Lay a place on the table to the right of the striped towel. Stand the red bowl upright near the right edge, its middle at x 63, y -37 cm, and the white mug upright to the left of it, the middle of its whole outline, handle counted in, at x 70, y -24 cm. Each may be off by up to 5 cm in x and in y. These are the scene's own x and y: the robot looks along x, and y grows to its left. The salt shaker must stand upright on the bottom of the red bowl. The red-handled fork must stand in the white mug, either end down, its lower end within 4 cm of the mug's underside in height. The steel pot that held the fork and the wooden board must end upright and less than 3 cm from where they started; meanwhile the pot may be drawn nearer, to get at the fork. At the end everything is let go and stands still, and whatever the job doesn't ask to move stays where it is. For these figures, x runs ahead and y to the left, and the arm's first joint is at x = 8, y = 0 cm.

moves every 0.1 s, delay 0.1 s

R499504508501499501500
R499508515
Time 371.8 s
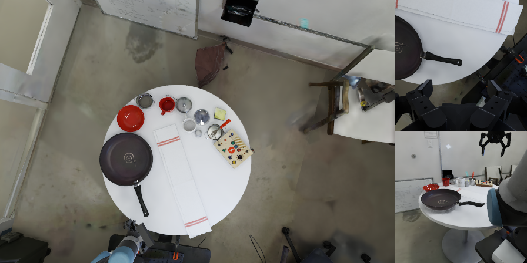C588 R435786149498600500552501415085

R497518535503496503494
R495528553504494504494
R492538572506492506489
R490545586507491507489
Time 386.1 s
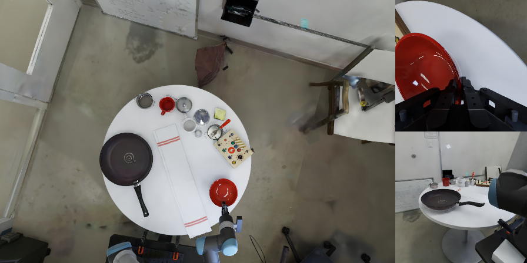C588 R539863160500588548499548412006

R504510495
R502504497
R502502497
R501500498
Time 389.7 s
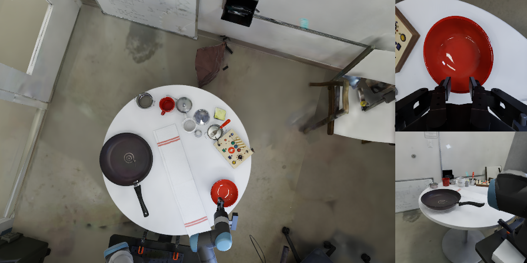C588 R530853168502592540490540409030

R453485599489510502500
R453487600489510502505
R452488600488510503505
R452489601488510503505
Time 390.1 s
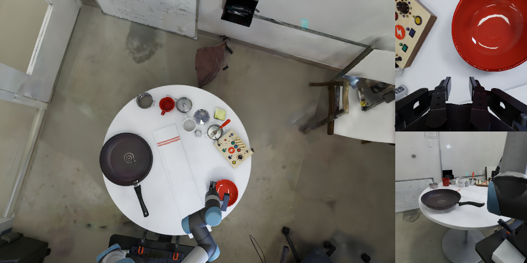C588 R519850191503595531481531407030

R451489601488510503505
R451489601488510502500
R451489601488510502500
R451489600488510502500
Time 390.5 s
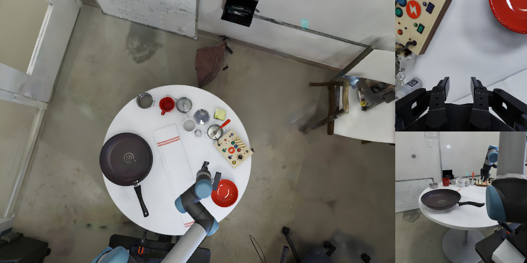C588 R508848215502598521472521406035

R451489600488510502500
R451490599489510502500
R451491598490509502500
R455493589491508502500
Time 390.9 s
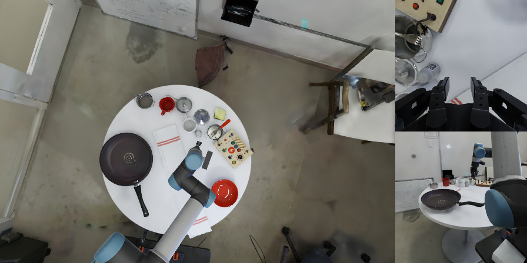C588 R497846239502599511464511407035

R459495580492507502500
R468499562493507502500
R475503547493506502500
R483503530495504501500
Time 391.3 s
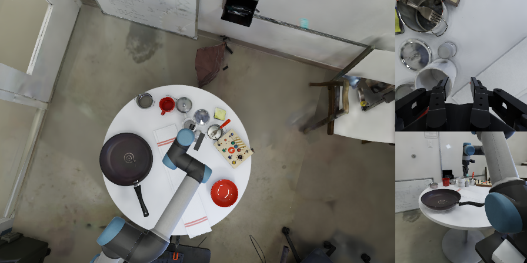C588 R488845259500600504458504409035

R489502518496503501500
R494501509
R496500505
R498499503
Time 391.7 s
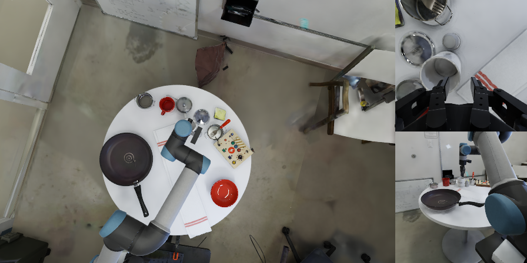C588 R485846264499600500455500410035

R498499502
R498499501
R499499501
hold
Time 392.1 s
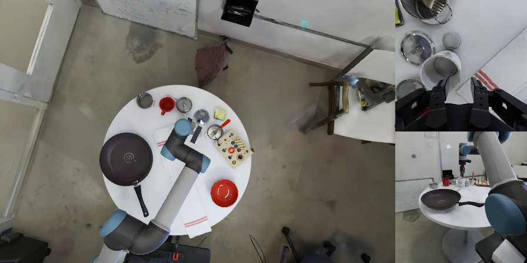C588 R485846265499600499455499411035

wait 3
R501506500
R501511500
R502524501
R502535501
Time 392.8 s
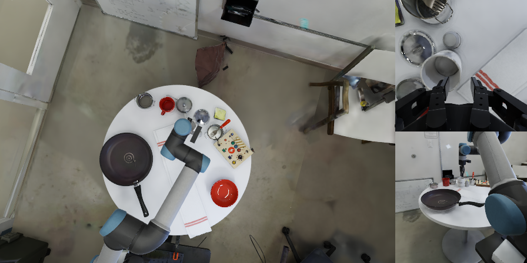C588 R485846265499600500455499411035

R501540500
R501542500
R501537499
R501532499
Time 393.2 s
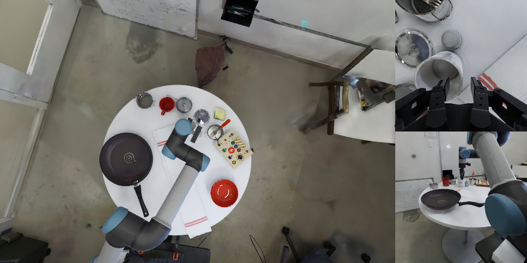C588 R485855266499600500455500411035

R500523499500500500466
R500515498500500500466
R500509498500500500466
R500505498
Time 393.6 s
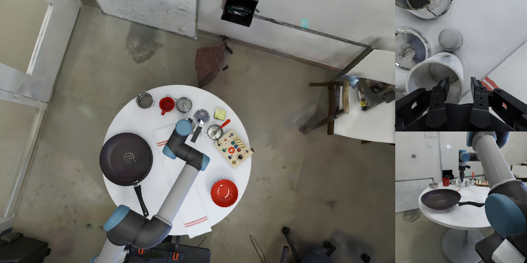C588 R485860266499600500455500411028

R500504498500500500479
R500503499500500500494
R500503498500500500493
R500503498500500500493
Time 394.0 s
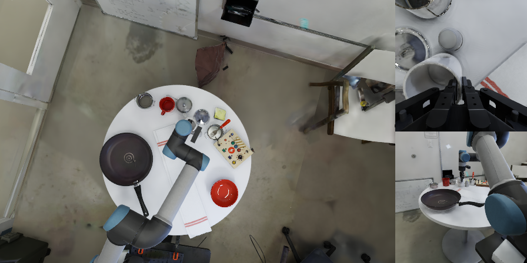C588 R485861266500600500455500411007

R500503498
R500503498
R500503498
R500503498
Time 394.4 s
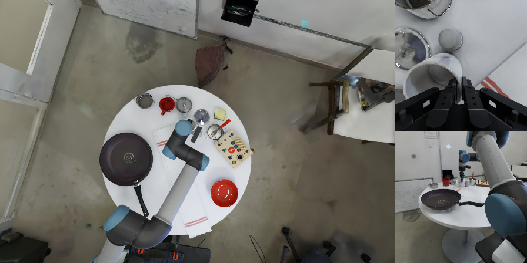C588 R485861266500600501455501411007

R500503498
R500503498
R500503498
R498495497
R497487496
R489471487499502500493
R481455478499505500493
R471450457500514500493
R464451439500523500493
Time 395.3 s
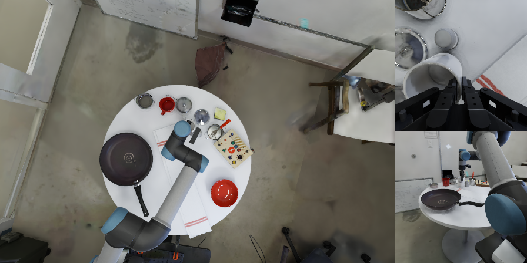C588 R483856263500600500454500411007

R477461420500529500493
R492471408501533500493
R514482402501532500493
R531491401501531500493
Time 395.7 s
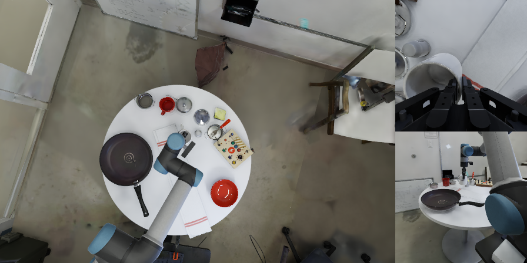C588 R477847246499600499436499423007

R545497402501529499493
R553501404501529499493
R557505407501528499493
R559508409501527499493
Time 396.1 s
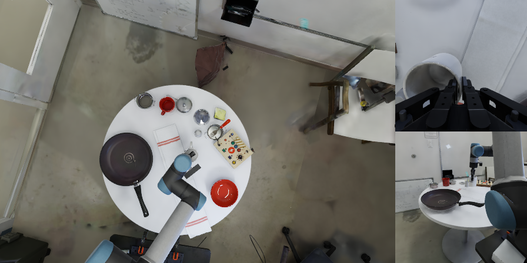C588 R486847222499600500419499442007

R554514419501525500493
R548519429500524500493
R536522448500518500493
R525523464500513500493
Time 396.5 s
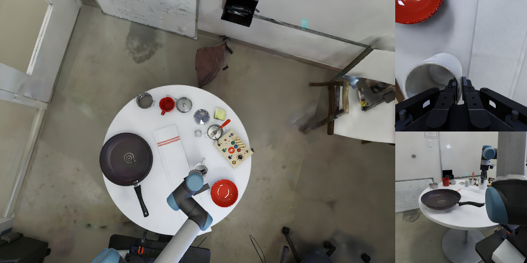C588 R499851202499600500408499460007

R515516479501507499493
R509511488501504499493
R505506494
R503502497
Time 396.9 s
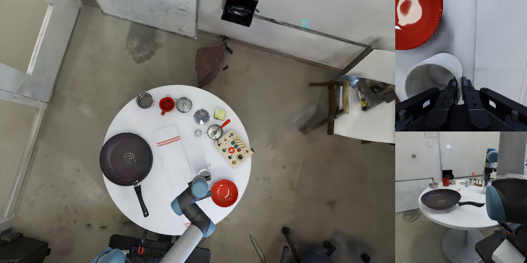C588 R504855196500600500405500468007

R502501498
hold
hold
hold
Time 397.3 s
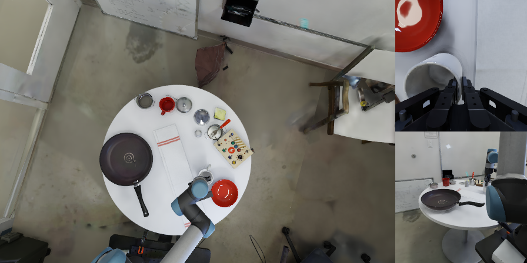C588 R504856195500600500405500468007

R500505500
R500510500
R500514500
R500517500
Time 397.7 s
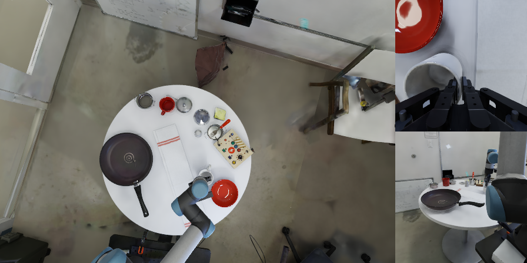C588 R504857195500600501405500468007

R500513500500500500523
R500509500500500500523
R500505501500500500523
R500502501499500501523
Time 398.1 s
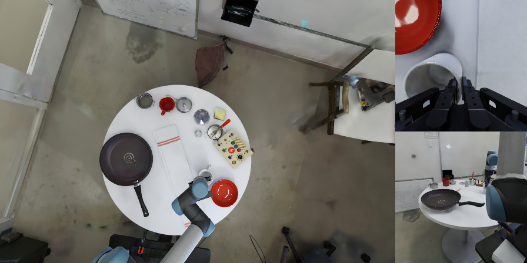C588 R504860195500600501405500469011

R499501500499500501514
hold
hold
hold
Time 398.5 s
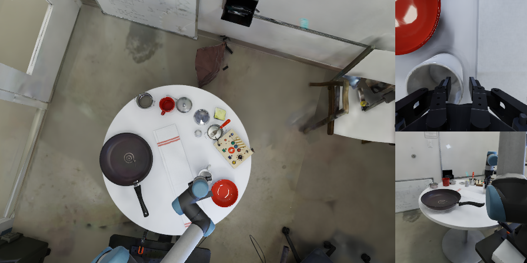C588 R504860195500600500405500469030

hold
hold
R500492501
R500485501
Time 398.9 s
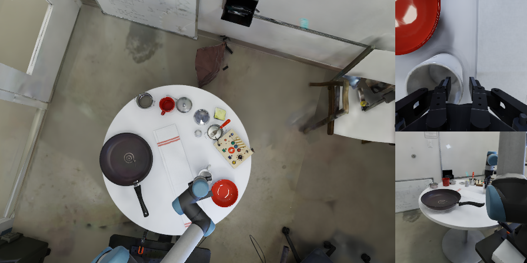C588 R504860195499600500405499469030

R500468504501501499500
R500453507501502499500
R500455529501515499508
R499462549500527499508
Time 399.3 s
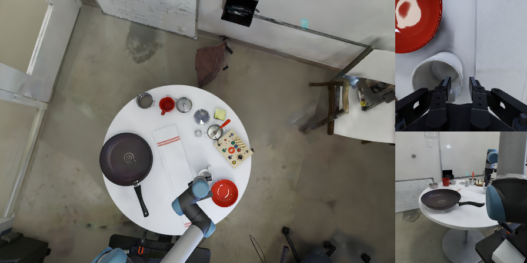C588 R504855196499600500405499470030

R498476569500539500515
R497489583500547500515
R497498590500551500515
R496503595500553500514
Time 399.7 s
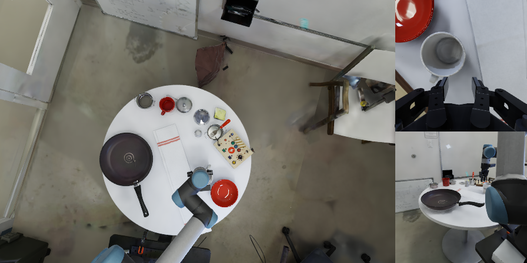C588 R504848210500600500400500497041

R496506596500554500515
R495508597500555500514
R495509597500553500514
R495509596500551500513
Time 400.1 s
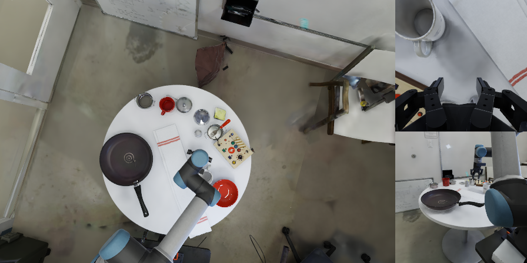C588 R504849233500600500409500541055

R496511585500545500511
R496512574500541499510
R497513554500531499506
R497513537500523500506
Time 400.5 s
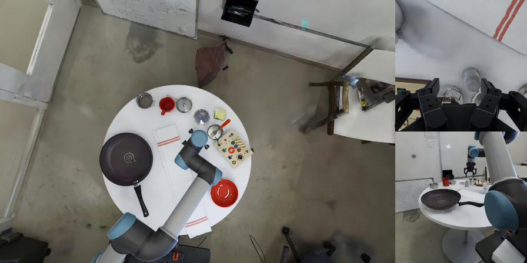C588 R503851254500600500432500573066

R498510522500515500500
R499507512500509500500
R499504506500504500500
R500502503
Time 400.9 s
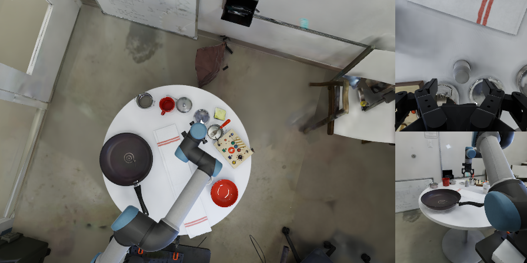C588 R503853261500600500444500583070

hold
hold
hold
hold
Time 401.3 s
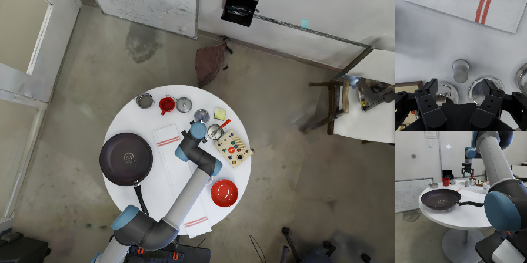C588 R503854262500600500445500583070

R499507500500502500500
R499514500500504500500
R499530500500507500500
R499544499500509500500
R499549499500508500500
R499551499500506500500
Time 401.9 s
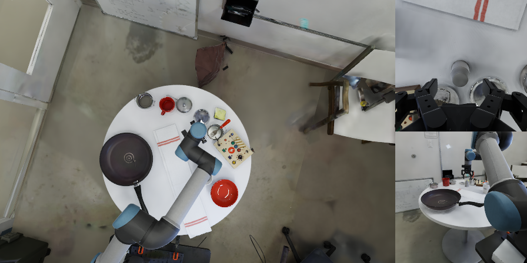C588 R503859262500600500449500586070

R499544499500504500500
R499538499
R499526499500501500460
R499517499500500500460
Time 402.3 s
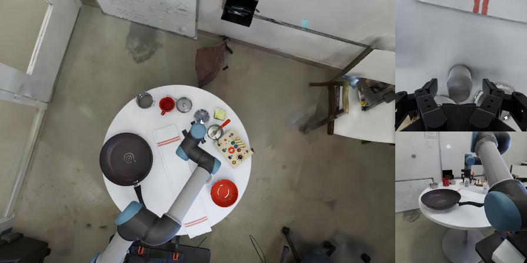C588 R503870262500600500452500588070

R499510498500500500460
R499505498
R499503498500500500460
R500502499500500500460
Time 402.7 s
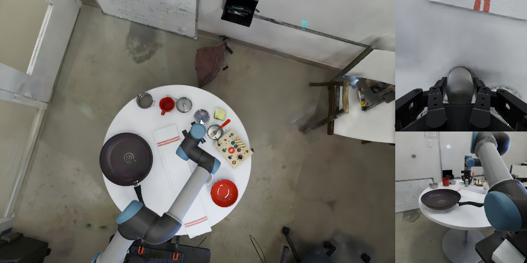C588 R503872262500600500452500588041

R500502498500500500460
R499502498500500500460
R499502498500500500460
R499502498
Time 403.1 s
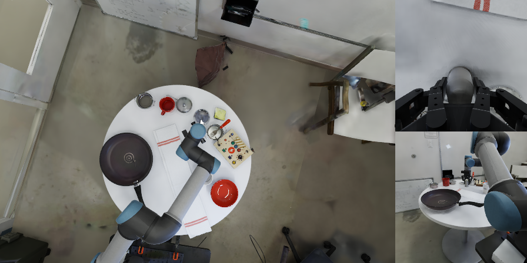C588 R503872262501600500452500588040

R499502498
R499502498
R499502498
R499502498
R499502498
R498494498
R497486498
R494466498
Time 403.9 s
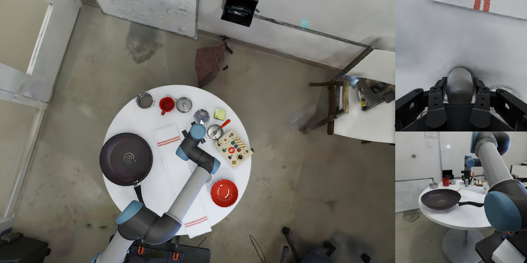C588 R503872262501600501452500588040

R491445499
R489423497
R488406496
R498410479
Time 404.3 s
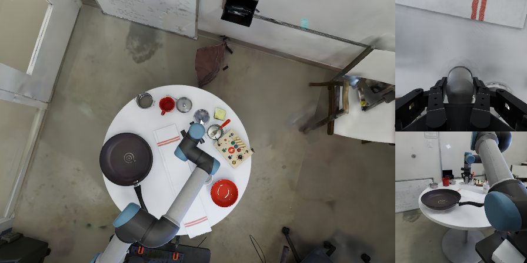C588 R501862261500600500452500588040

R508418462
R523441440
R534461422
R542477410
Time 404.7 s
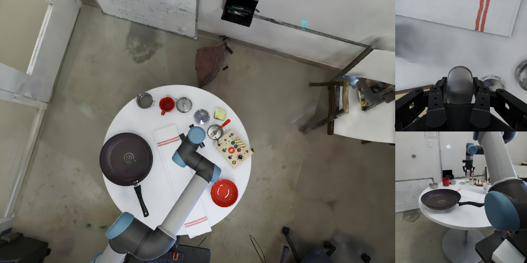C588 R502844254500600500452500588040

R547487404
R549492400
R550494399
R550496398
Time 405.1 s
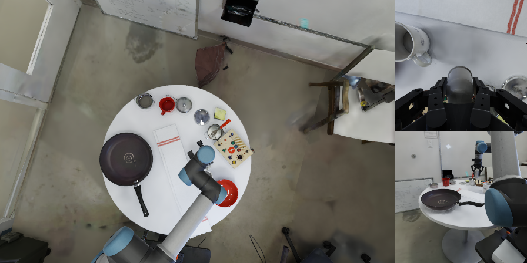C588 R513840232500600500452500588040

R550498398
R550502398
R550506398
R548514401
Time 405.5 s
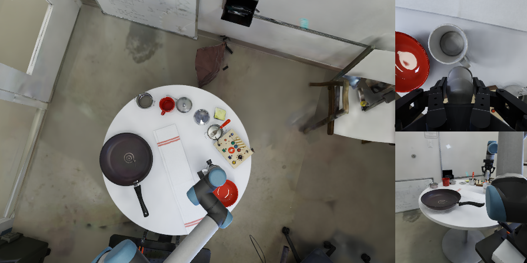C588 R525841207500600500452500588040

R547521404
R540530418
R533538431
R523537452
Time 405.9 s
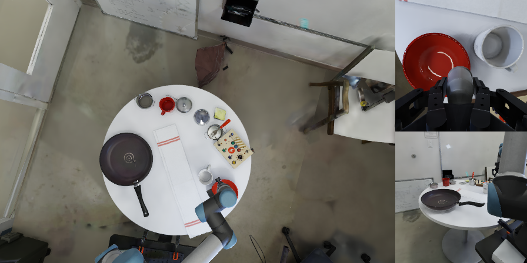C588 R535846185500600500452500588040

R515534469
R508525482
R504516490
R502509495
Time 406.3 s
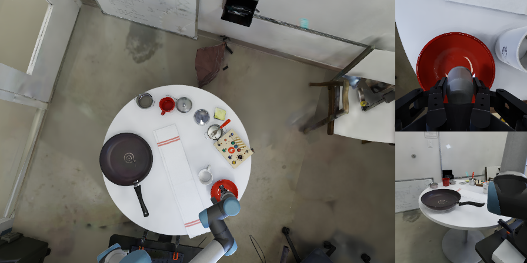C588 R540854176501600500452500588040

R501505497
R501502498
hold
hold
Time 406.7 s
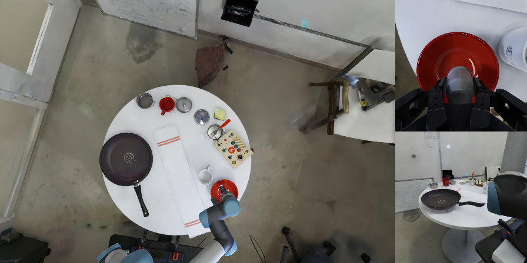C588 R540856175501600500452500588040

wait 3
R500506500
R500513499
R501526499
R501538498
R501540498
